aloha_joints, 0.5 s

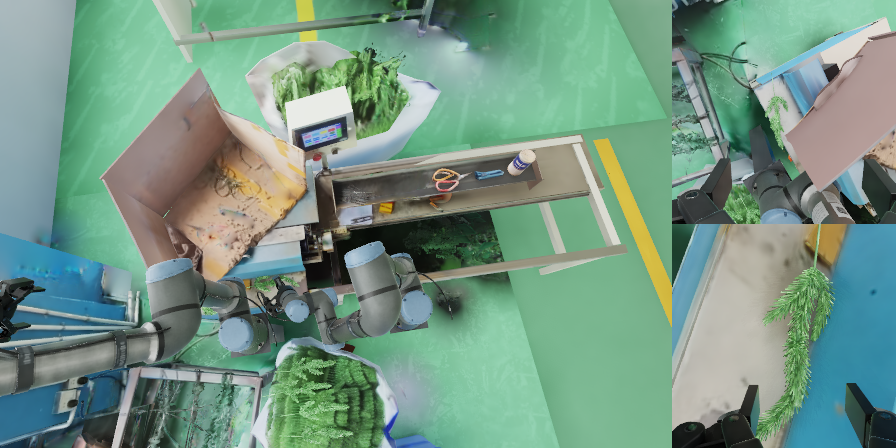R joints 9 -114 -133 -9 60 -19, 184 188 -65, 46 30 -84, 78 31 54, 60. L joints 9 -95 -35 -146 80 36, 124 713 555, 19 -7 -98, 87 -45 20, 87. Camera -48 -25 1447, 30 -4 -95, -14 -99 0
[0.155, -1.650, -0.615, -2.541, 1.391, 0.624, 1.00, 0.160, -1.983, -2.319, -0.151, 1.049, -0.338, 0.69]

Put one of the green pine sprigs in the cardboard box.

[0.155, -1.650, -0.615, -2.541, 1.391, 0.624, 1.00, 0.144, -2.039, -2.302, -0.105, 1.049, -0.358, 0.39]
